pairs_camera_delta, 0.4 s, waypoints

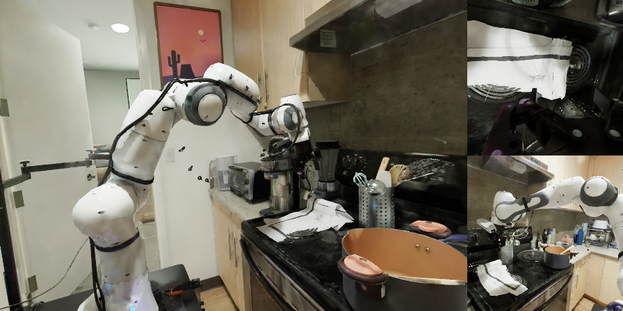R 330 82 999, 31 92 23, 82 -38 42, 88. Camera 461, -7 -99 -10

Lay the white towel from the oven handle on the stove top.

position x=+3 y=+0 z=+2 rotation rx=+0.3 ry=-0.1 rz=+0.1 grip=+1
